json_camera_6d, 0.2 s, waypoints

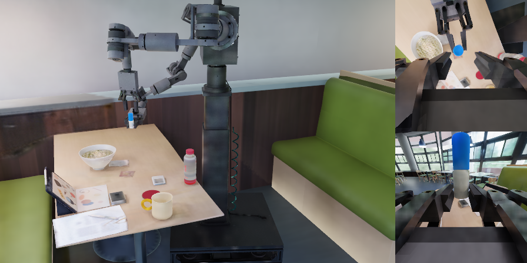R -357 -32 2021, -5 44 -90, -100 -2 4, 26. L -350 -120 1962, 0 89 46, 97 10 -20, 44. Base. Camera 934, 0 -94 -34
{"right": {"position": [-0.357, -0.032, 2.021], "rotation": [-0.001, -0.899, -0.438, -0.999, -0.019, 0.042], "gripper": 0.026}, "left": {"position": [-0.350, -0.120, 1.962], "rotation": [0.228, -0.450, 0.863, 0.974, 0.101, -0.205], "gripper": 0.044}, "base": [0.000, 0.000, 0.000]}

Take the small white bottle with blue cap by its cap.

{"right": {"position": [-0.357, -0.030, 2.023], "rotation": [-0.001, -0.898, -0.440, -0.999, -0.019, 0.042], "gripper": 0.022}, "left": {"position": [-0.347, -0.124, 1.954], "rotation": [0.239, -0.462, 0.854, 0.971, 0.109, -0.213], "gripper": 0.045}, "base": [0.000, 0.000, 0.000]}
